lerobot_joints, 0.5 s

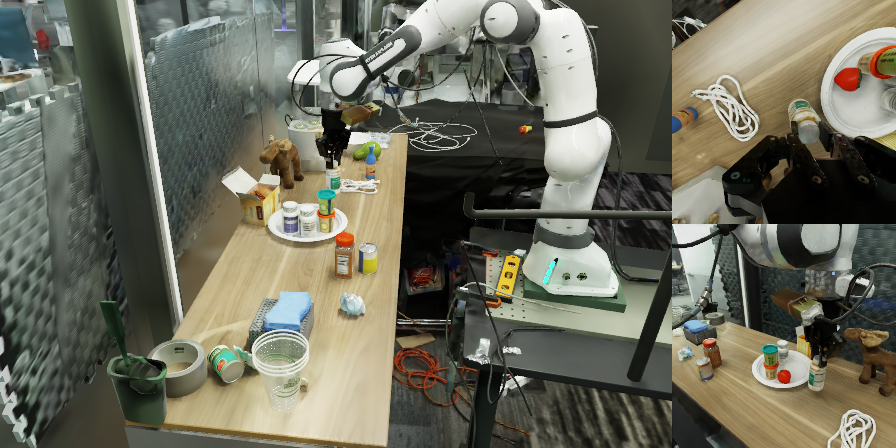R joints -18 21 4 -107 -2 129 9, 617 -156 133, 1 1 -100, 37 93 1, 27. Camera 201 1320 769, 23 -85 -48, -96 -27 0
{"j1.pos": -18.1, "j2.pos": 21.0, "j3.pos": 3.9, "j4.pos": -106.9, "j5.pos": -1.9, "j6.pos": 128.7, "j7.pos": 8.8, "grip.pos": 33}

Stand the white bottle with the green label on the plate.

{"j1.pos": -12.1, "j2.pos": 22.3, "j3.pos": 5.8, "j4.pos": -100.8, "j5.pos": -3.6, "j6.pos": 123.4, "j7.pos": 17.2, "grip.pos": 0}
